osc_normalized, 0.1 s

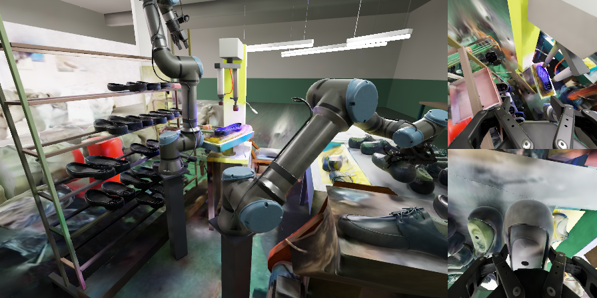R 763 -591 107, 35 30 -89, -66 75 -1, 83. L 259 542 688, 47 0 -88, 1 -100 1, 88. Camera -449 -805 523, 57 75 -33, 79 -61 0

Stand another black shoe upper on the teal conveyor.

[0.075, 0.059, -0.035, 0.012, -0.015, -0.046, 0.04, 0.000, 0.000, 0.000, 0.000, 0.000, 0.000, -1.00]
